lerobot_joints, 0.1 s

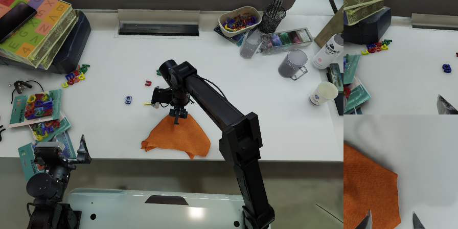R joints 33 131 114 -72 1 -47, 380 -63 41, 1 0 -100, 98 -19 1, 38. L joints -1 3 0 -6 -2 -1, 243 296 124, 98 -1 -18, -1 -100 4, 88. Camera 13 -31 868, 39 0 -92, 0 -100 0
{"right_j1.pos": 32.9, "right_j2.pos": 130.6, "right_j3.pos": 114.1, "right_j4.pos": -71.7, "right_j5.pos": 0.6, "right_j6.pos": -47.0, "right_grip.pos": 43, "left_j1.pos": -0.6, "left_j2.pos": 3.2, "left_j3.pos": 0.5, "left_j4.pos": -6.1, "left_j5.pos": -2.1, "left_j6.pos": -1.5, "left_grip.pos": 100}

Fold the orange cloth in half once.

{"right_j1.pos": 32.8, "right_j2.pos": 131.9, "right_j3.pos": 115.0, "right_j4.pos": -72.6, "right_j5.pos": 0.9, "right_j6.pos": -47.3, "right_grip.pos": 41, "left_j1.pos": -0.6, "left_j2.pos": 3.2, "left_j3.pos": 0.5, "left_j4.pos": -6.1, "left_j5.pos": -2.1, "left_j6.pos": -1.5, "left_grip.pos": 100}
